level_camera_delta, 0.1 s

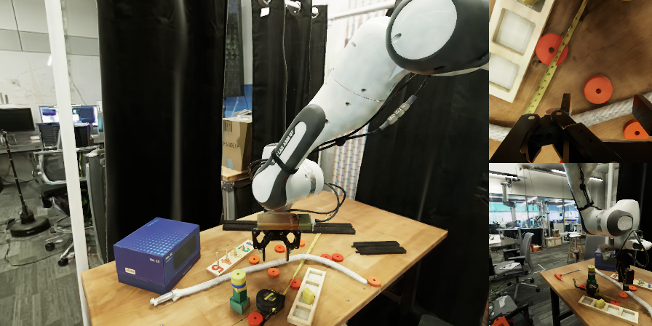R 86 471 697, 0 100 0, -100 0 2, 60. Camera 531, 0 25 97, 100 1 0

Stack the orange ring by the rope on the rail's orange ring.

R495505507500500499500
